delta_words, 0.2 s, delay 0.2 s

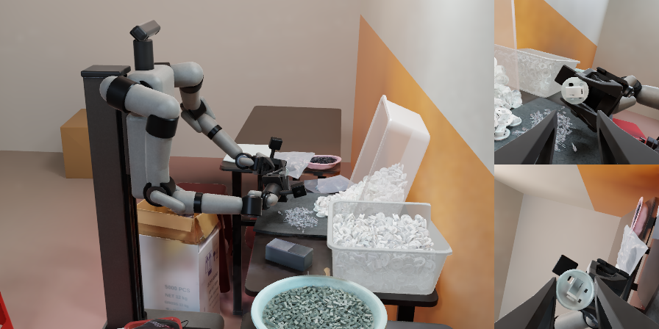R 125 697 1818, 40 -28 87, 28 94 17, 31. L 109 706 1886, 23 -25 -94, -96 -23 -17, 34. Camera 830, 0 34 94, 100 0 0

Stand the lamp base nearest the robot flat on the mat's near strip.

R tipaway 0 close 5 L right 6 up 1 near 7 tipnear 5 cw 1 tipleft 3 close 1
